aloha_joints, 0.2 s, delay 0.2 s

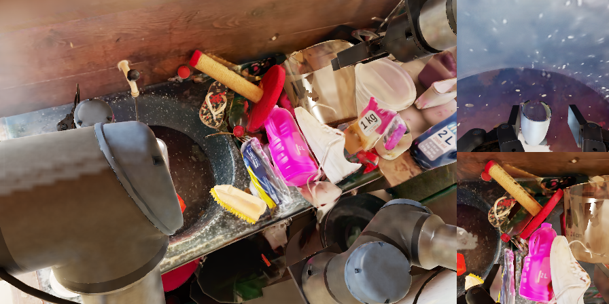R joints -72 -54 -113 -78 81 16, 371 -361 575, 45 -2 -89, -1 -100 2, 88. L joints -96 -126 -116 -16 91 -63, 574 106 98, 22 -1 -98, 81 -56 19, 51. Camera 105 131 982, 35 -37 -86, -42 -88 21
[-1.682, -2.194, -2.016, -0.281, 1.586, -1.100, 0.59, -1.249, -0.941, -1.971, -1.356, 1.415, 0.276, 1.00]

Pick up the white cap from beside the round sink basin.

[-1.680, -2.139, -2.021, -0.330, 1.586, -1.097, 0.59, -1.249, -0.941, -1.971, -1.356, 1.415, 0.276, 1.00]
